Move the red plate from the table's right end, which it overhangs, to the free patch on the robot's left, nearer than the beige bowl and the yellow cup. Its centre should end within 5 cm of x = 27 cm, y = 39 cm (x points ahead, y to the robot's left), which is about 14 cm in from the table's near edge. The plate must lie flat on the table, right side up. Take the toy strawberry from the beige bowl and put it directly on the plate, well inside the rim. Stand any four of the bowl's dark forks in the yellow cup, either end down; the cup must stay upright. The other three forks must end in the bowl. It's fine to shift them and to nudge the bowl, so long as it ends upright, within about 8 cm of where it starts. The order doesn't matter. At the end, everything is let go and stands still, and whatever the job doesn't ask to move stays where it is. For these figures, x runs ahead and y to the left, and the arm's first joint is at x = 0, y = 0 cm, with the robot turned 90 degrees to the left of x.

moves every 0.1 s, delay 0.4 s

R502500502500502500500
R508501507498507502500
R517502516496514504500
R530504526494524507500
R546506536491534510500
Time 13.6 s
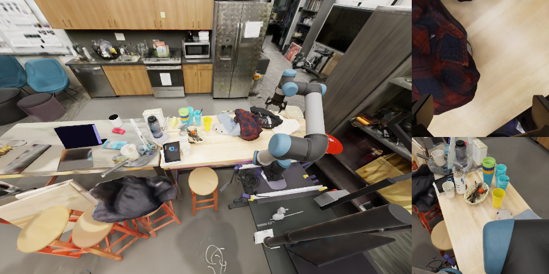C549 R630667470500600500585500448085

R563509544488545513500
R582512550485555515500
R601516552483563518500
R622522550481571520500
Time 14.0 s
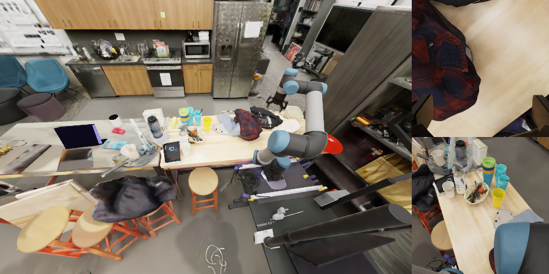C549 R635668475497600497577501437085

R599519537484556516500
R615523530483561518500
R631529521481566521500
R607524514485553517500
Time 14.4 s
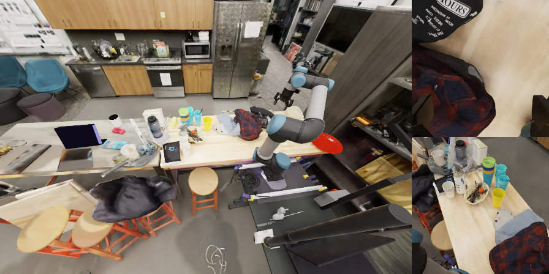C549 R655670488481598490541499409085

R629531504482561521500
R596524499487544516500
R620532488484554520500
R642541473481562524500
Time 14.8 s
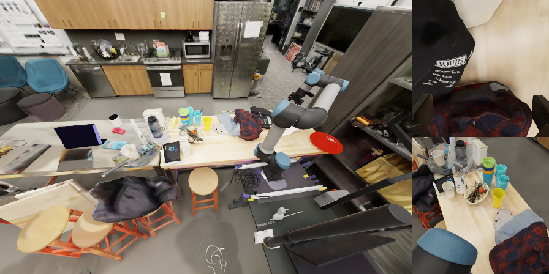C549 R683676496461592492490487401085

R618535475484552521500
R636544458482559525500
R599534465487543519500
R616542447485551524500
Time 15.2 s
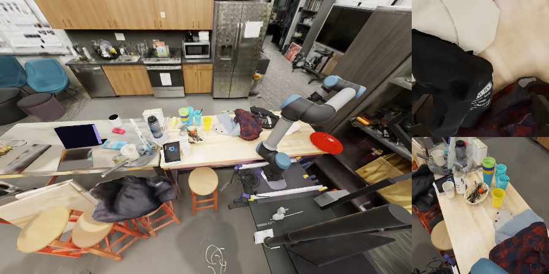C549 R710683496446584501453471417085

R586533456489538519500
R604543437487547524500
R578533449490535519500
R594543430489543524500
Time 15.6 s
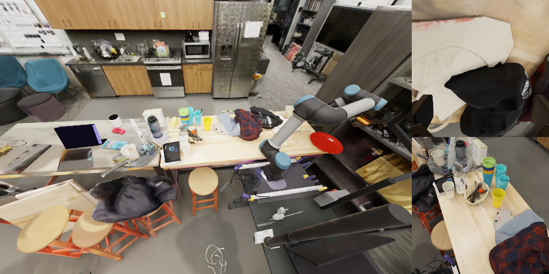C549 R740692488436575516430451449085

R602551412488548529500
R582543425490540524500
R585548411490543527500
R579550405491542528500
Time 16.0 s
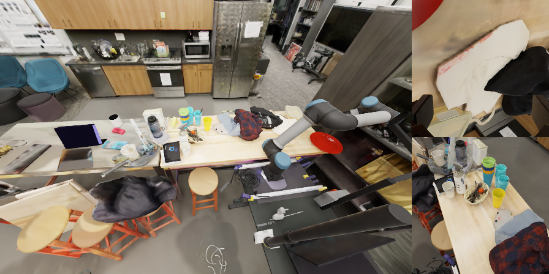C549 R763701475432566533427435480085

R560540423494533523500
R556541420495533523500
R549539423496530522500
R542536429496527520500
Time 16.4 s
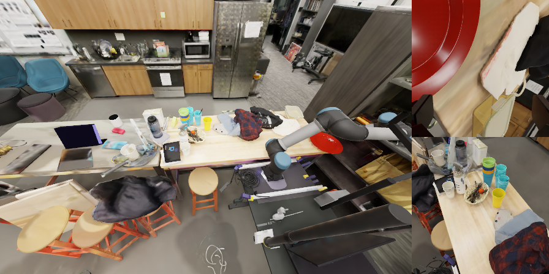C549 R785712455435556552441420511085

R532529443497521517500
R520521461498514512500
R511513477499508507500
R505507488500504504500
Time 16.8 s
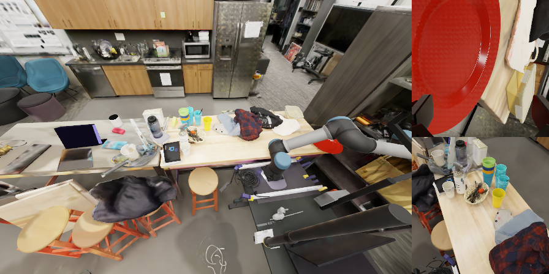C549 R799721436441547566462412529085

R502504494500502502500
R501503497
R500502499
hold
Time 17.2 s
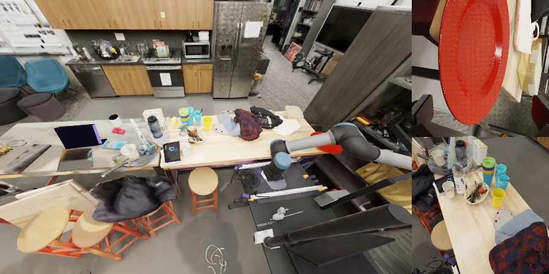C549 R804726427445544571473410534085

hold
hold
hold
hold
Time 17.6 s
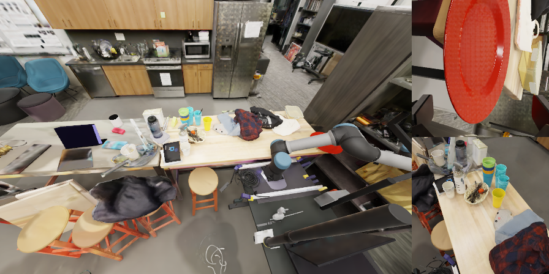C549 R804726427446543572474410534085

hold
R497505499502500502493
R494510499504500503493
R492515498506500505493
R493514498506500504490
R492516498507500505485
R491517498507500505487
R490519498508500505487
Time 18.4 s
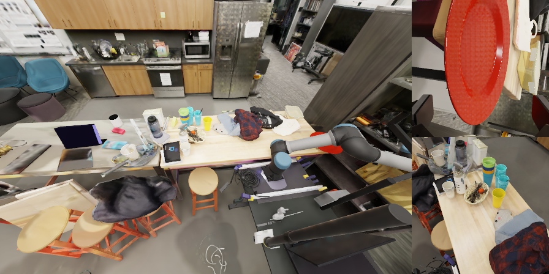C549 R804728427445541573476409533080

R489520498508500506489
R489519498508500505500
R490518499507500505500
R492513499505500504500
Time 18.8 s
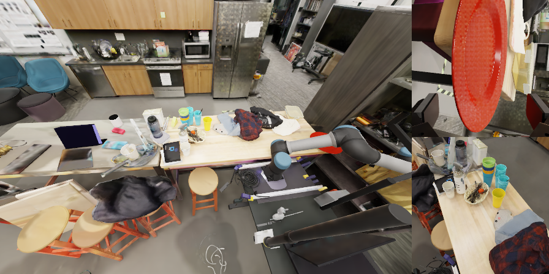C549 R802731426443534575480406527067

R493511502504500503475
R492509504503500502475
R492508506503500502475
R492507507
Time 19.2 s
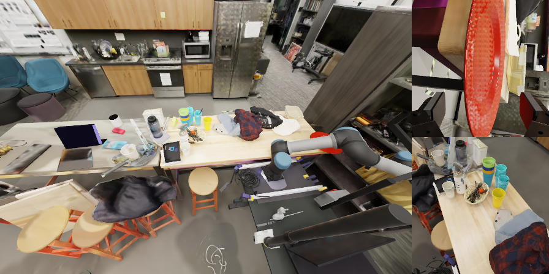C549 R799736426442527577484404522065

R492506507502500501487
R493506507
R493505507
R494503506501500500500
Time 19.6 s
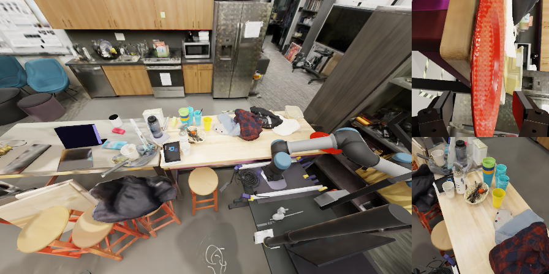C549 R797738426442524578486403519040

R495502506
R496501505
R496500505
R496500505501500500500
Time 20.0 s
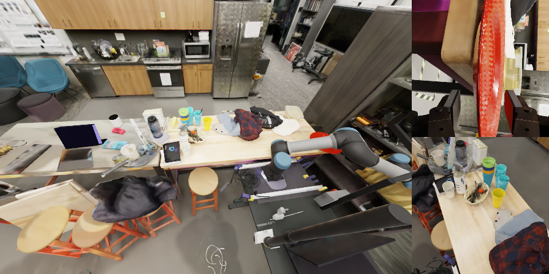C549 R796740428441522578488402518040

R497500504
R497499504
R497499504
R497499504
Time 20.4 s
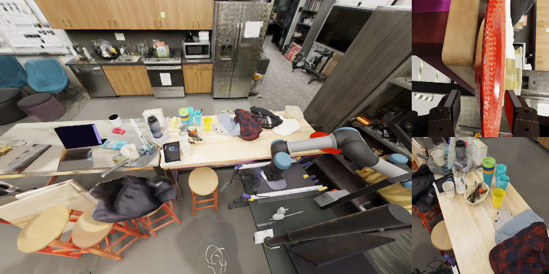C549 R795741429441521578488402517040

R497499504
R497499504
R498499504
R498499504501499499500
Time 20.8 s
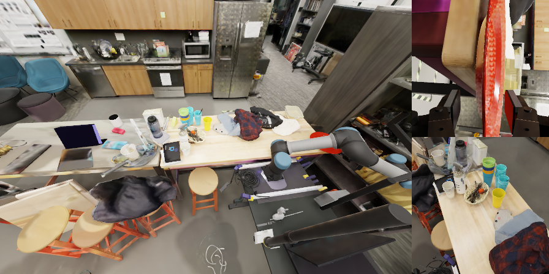C549 R794741430441520579489402517040

R498499504
R497499503
R497499503
R498499503
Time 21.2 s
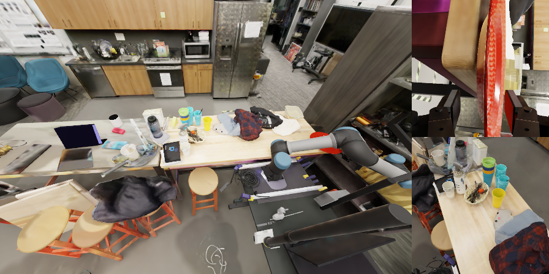C549 R793742430441520579489402516040

R498499502
R499499502
R500498501
R500498501
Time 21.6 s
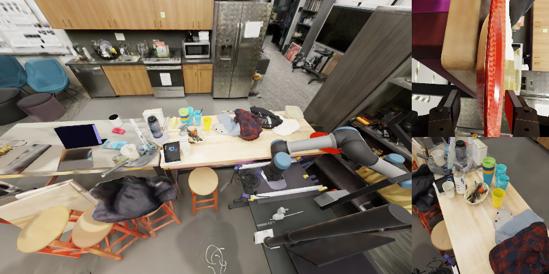C549 R793742431441519578489402516040

R500498501
hold
hold
hold
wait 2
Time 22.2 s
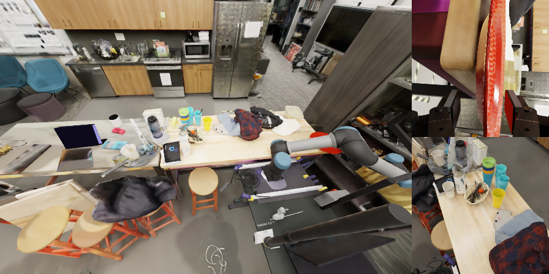C549 R792742431441519578488402516040

R500500499500500500460
R500500499500500500460
R500500499500500500460
hold
R500500500500500500472
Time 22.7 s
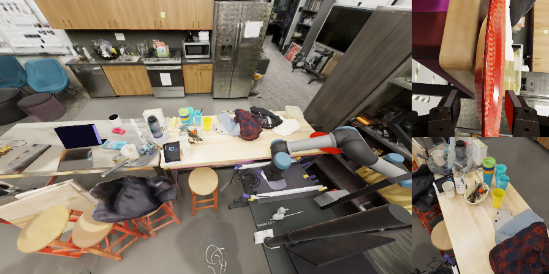C549 R792742431441520578488402516040

R500500500500500500488
hold
hold
hold
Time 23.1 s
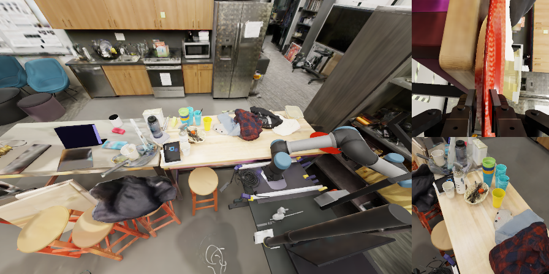C549 R792742431441520578488402516003

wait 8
R500486500
R500472500
R500449500
R500430500
R500415500
R500407500
R500426500
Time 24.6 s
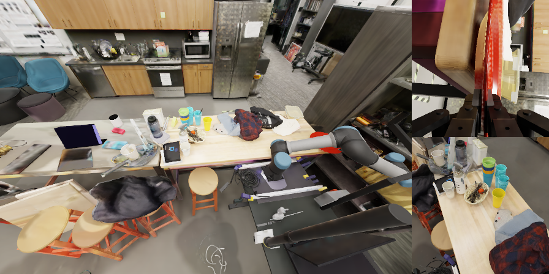C549 R792738431441520578488402516003

R499424500
R499422500
R499437500
R499454500
